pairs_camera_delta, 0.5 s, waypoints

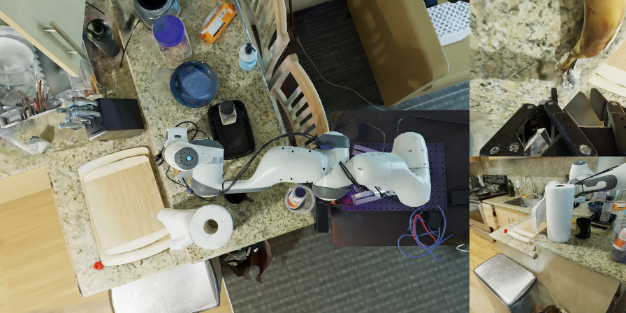R -258 -30 1516, -33 -10 94, -71 68 -18, 44. Camera 1557, 1 -12 -99

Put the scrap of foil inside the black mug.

position x=-14 y=+1 z=+41 rotation rx=+1.3 ry=-0.7 rz=-2.5 grip=+1
